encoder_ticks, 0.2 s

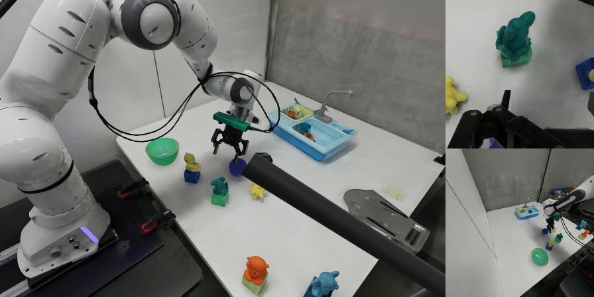R joints 0 43 1 -99 -7 112 -14, 519 -7 130, -50 -11 -86, -34 94 8, 88. Camera 62 -545 752, 50 60 -63, 77 -64 0
2053,2541,2062,923,1969,3319,1892,88

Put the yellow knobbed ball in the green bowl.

1989,2478,2059,829,1982,3458,1842,88
